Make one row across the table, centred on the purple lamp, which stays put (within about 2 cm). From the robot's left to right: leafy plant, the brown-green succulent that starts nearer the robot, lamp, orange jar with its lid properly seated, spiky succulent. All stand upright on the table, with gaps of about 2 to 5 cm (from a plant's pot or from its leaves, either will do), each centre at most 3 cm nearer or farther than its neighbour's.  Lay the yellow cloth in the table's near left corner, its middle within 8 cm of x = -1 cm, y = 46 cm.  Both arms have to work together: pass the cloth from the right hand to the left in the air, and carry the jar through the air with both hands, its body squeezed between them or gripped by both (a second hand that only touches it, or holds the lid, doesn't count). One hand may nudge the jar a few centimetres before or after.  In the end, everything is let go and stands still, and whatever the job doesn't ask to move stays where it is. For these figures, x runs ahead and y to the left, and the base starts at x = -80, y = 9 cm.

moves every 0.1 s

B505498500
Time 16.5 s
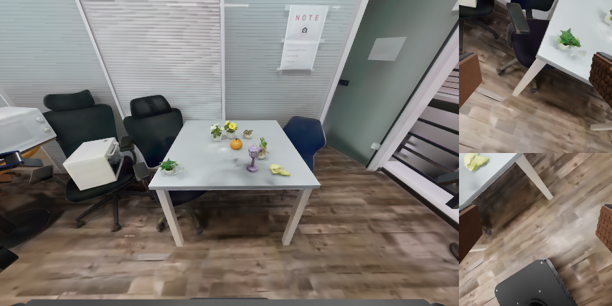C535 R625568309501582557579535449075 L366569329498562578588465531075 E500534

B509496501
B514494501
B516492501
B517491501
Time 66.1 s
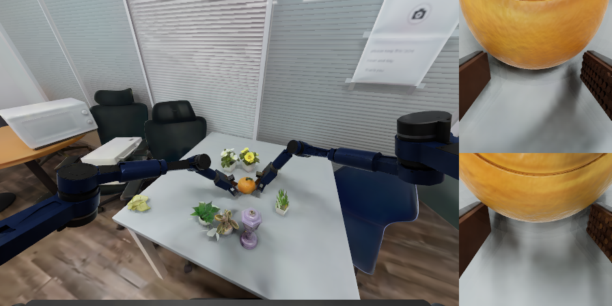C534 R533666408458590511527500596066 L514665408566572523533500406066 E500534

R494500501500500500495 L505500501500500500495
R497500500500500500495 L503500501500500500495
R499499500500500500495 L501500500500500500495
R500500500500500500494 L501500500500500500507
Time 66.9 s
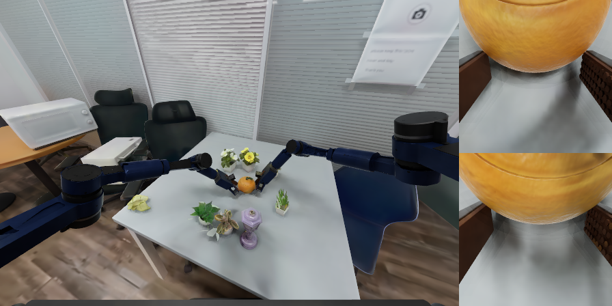C534 R533666409459590512527500596063 L514665409565572524534500406065 E500534

R499492500 L500492499
R499485500 L500484499
R500472500 L500473499
R501463499 L501463498
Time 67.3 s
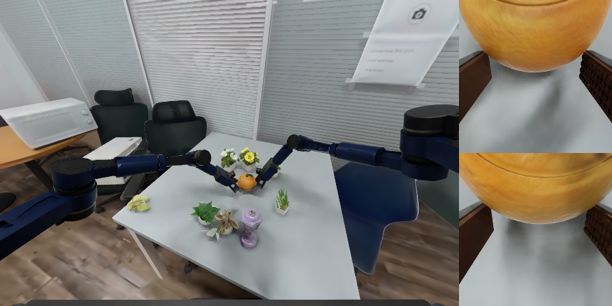C534 R533657408459590511527500596063 L514657408565572523534500406064 E500534

R505458492 L506458491
R509456484 L510456484
R515459478 L515460477
R519464474 L518464472
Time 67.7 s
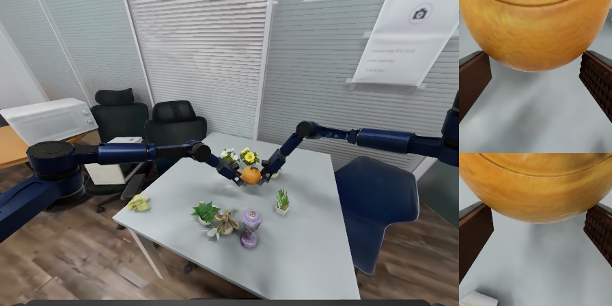C534 R538640400459590511527500596063 L519640400565573523534500406064 E500534

R522470469 L522470468
R524473467 L524474465
R525478465 L526478463
R526481464 L526482462500500500500
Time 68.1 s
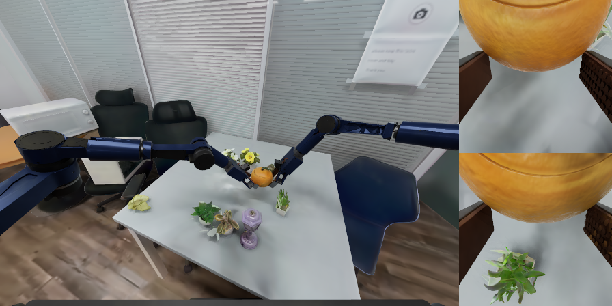C534 R548630385459590511527500596063 L529630385565573524534500406064 E500534

R528485463 L527486460
R527488462500499500500 L528488459
R527492461 L528492459
R527494461 L528494459
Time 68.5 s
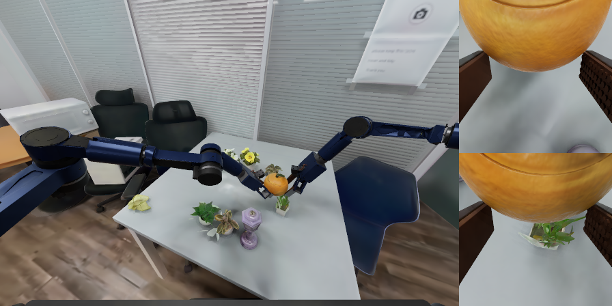C534 R560625368459591511526500597063 L541625368564573524535499407064 E500534

R527497460 L527498457501500500500
R525500459 L527500457
R524504458 L525504456
R524506458 L524507455
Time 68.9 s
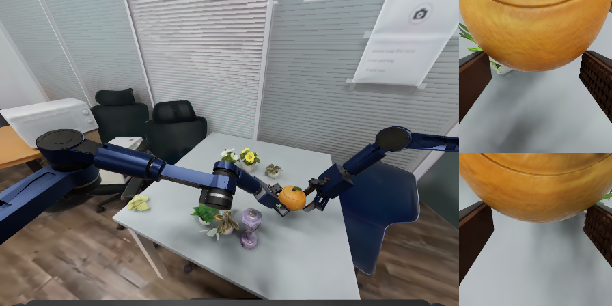C534 R571626350459591511526499597063 L552626349564573525536500407064 E500534

R520511458499500501500 L522511455
R518515458499499501500 L519515455500500500500
R513521458 L513522456
R507526460 L508527457
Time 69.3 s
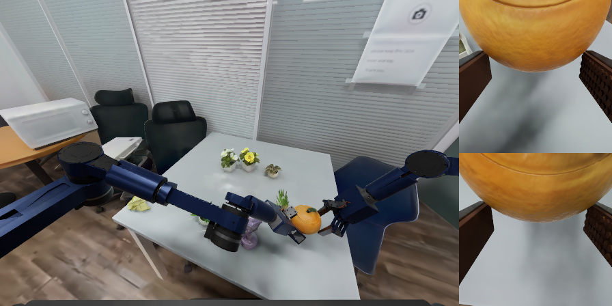C533 R577634332458590511525500597062 L558634331564572526538500407064 E500534

R497532465500499500500 L498532463500500500500
R488536470 L489537468
R479537477 L479539478500499500500
R471537485499498500500 L473538485
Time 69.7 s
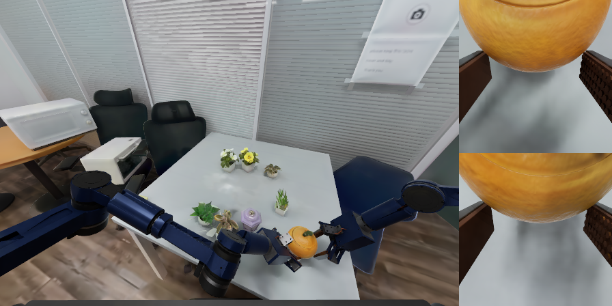C533 R571649322459590511523499597062 L552649321564572528539501408064 E500534

R466534493499497500500 L468536493
R463530498 L465533499
R469523500 L472526502499499500500
R476517501 L479520503
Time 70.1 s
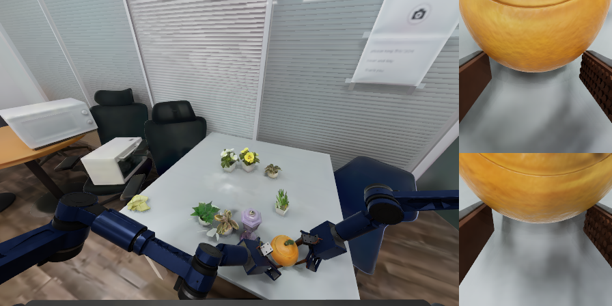C533 R559662322459591509521500598062 L540662321563572528540500408064 E500534

R487513501 L490515501
R495511499 L498512500
R499505499 L500506499
hold
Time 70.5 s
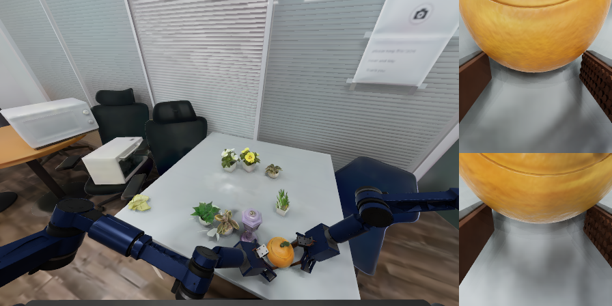C533 R557665322459591509522500598062 L538665321563572528540500408065 E500534

hold
hold
R499500499500499500514 L500499499500500500514
R500499500500499500508 L499499499500500500506
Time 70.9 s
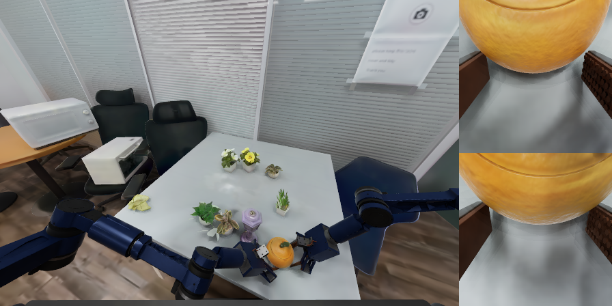C533 R556665322458590509521500598068 L538665320564572527540500408069 E500534

R507497498500500501505 L495497497
R515495497 L490496496
R525496503502503499500 L479493491
R533497509504505499500 L470491488
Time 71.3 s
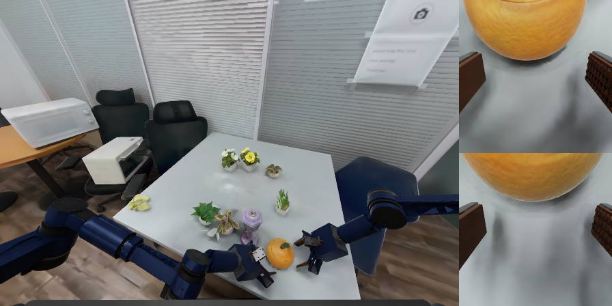C534 R563663322457590512523498597071 L533662316565571527538500408071 E500534

R530499526509511504500 L464490487500500500504
R526502543513518509500 L461490486
R518502545513518514505 L470493489
R510500545512516518505 L480495493
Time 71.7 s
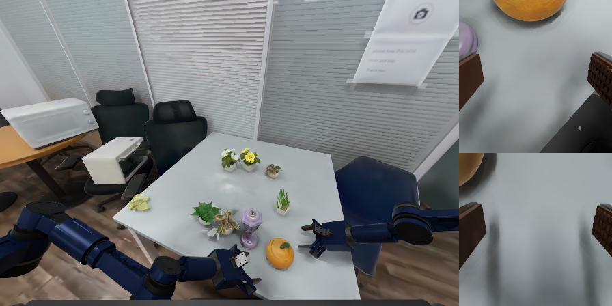C534 R571662341448576540547486587072 L519658311565571527538500408073 E500534

R509502538510512521500 L490498497
R507502531509507522500 L498500500
R507503526509503522500
R508504525508503524500
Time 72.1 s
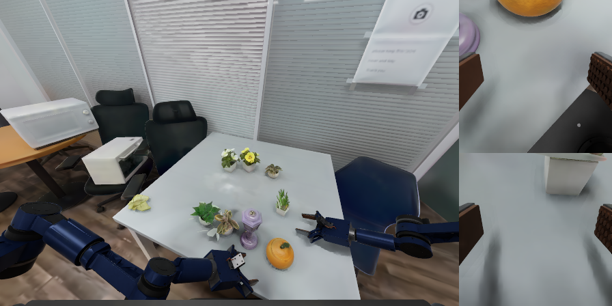C533 R574661357431546556561493579074 L518657310565571527538500408073 E500534

R505506521505501518500
R501506517503500514500
R491503516502500507500
R482505514
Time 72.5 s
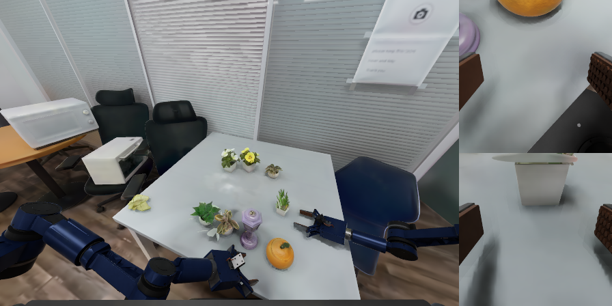C533 R573663364425532558562500579074 L518657310565571527538500408073 E500534

R488501509
R496499502
hold
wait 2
R494500509500497500495
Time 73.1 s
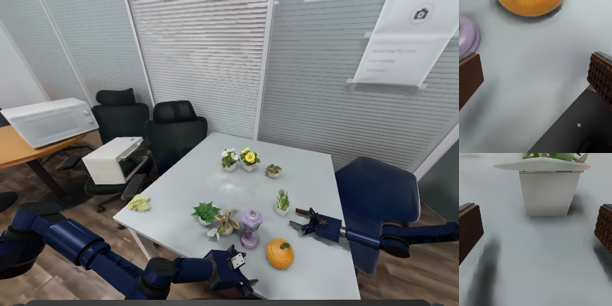C533 R570663366425532558561501579074 L518657310565571527538500408073 E500534

R488499518500495500495
R485499517501497500495
R484500514501499500492
R484501511500500501493
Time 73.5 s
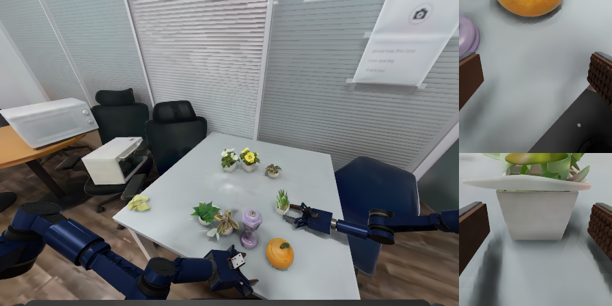C533 R564663373423531555558500582065 L518657310565571527538500408073 E500534

R485501510
R491501505500500500489
R496500501500499500495
R499500501500500500489
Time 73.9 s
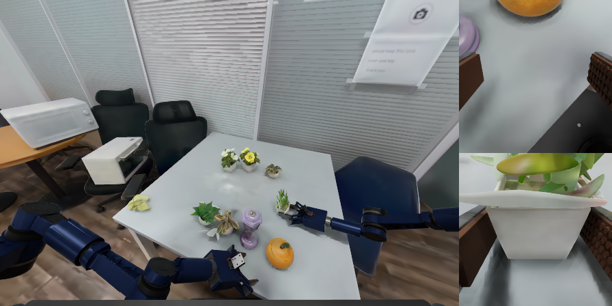C533 R561664375422531555558500582053 L518657310565571527538500408073 E500534

R500500501500500500489
R500500500500500500489
R500500500500500500489
R500500499500500500489
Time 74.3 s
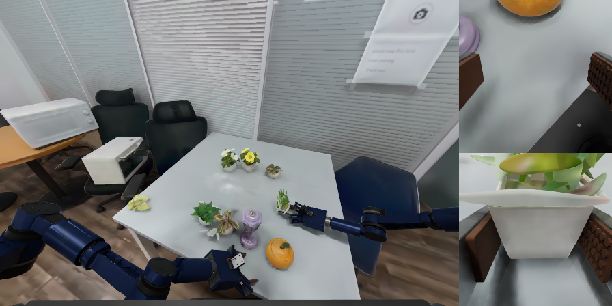C533 R561664375423531555558500582045 L518657310565571527538500408073 E500534

R500499500500500500495
R500500500500500500495
R501494496500500500495
R501487491500499500505
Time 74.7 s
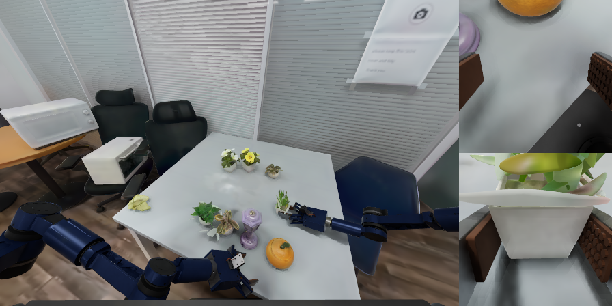C533 R561662373422531554558501582045 L518657310565571527538500408073 E500534

R505488473
R509490456500498500500
R513494445499498500500
R515495441500498500500
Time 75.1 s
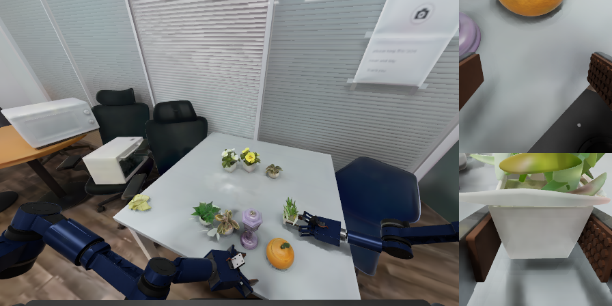C534 R564658354420531552555500584045 L518657310565571527538500408073 E500534

R514499439499498500500
R513503438499498499500
R511506438499498499500
R508509439499498500500
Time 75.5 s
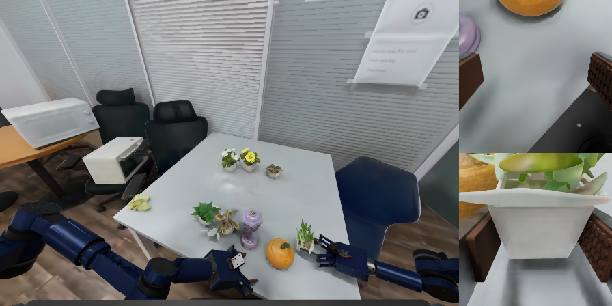C534 R569659328419531549552500586045 L518657310565571527538500408073 E500534

R505510450
R503510460
R501510478
R500511494
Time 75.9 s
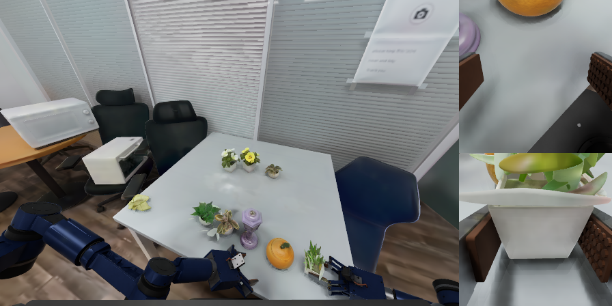C534 R570663313418532548551501586045 L518657310565571527538500408073 E500534

R500506499
hold
hold
hold
